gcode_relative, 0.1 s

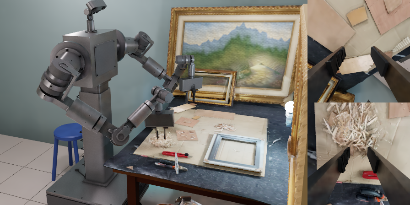R 405 -82 61, 4 19 -98, 98 19 7, 35. L 441 456 108, 0 0 -100, -68 -73 0, 50. Camera 935 -1679 884, -32 88 -34, 94 34 0

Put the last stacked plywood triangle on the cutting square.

T1 G91 G1 X-7.0 Y-25.8 Z-0.5 A-1.0 B-0.2 C6.0 S35.5
T2 G91 G1 X0.0 Y0.0 Z0.0 A0.0 B0.0 C0.0 S49.2
